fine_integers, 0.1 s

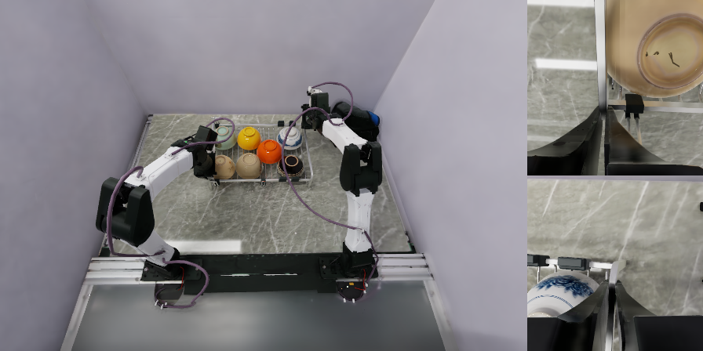R 598 -198 104, 77 14 -62, 11 -99 -9, 9. L 329 203 93, 38 5 -92, 3 -100 -4, 7. Camera -123 9 855, 51 -2 -86, -2 -100 2
59809,-19850,10360,-27156,-862,-13087,895,32932,20285,9323,-30385,-295,-6085,716

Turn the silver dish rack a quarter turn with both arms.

59182,-19900,9507,-27413,-804,-12473,4850,33601,20728,9146,-30114,-413,-6200,2576
